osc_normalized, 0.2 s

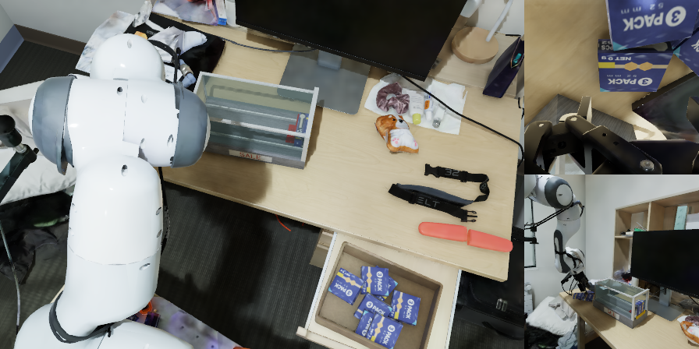R 543 308 71, 44 -15 -89, 57 81 15, 88. Camera 49 -212 1122, 39 17 -90, 40 -92 0

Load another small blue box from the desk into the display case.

[-0.001, 0.002, -0.010, 0.000, 0.000, 0.000, -1.00]
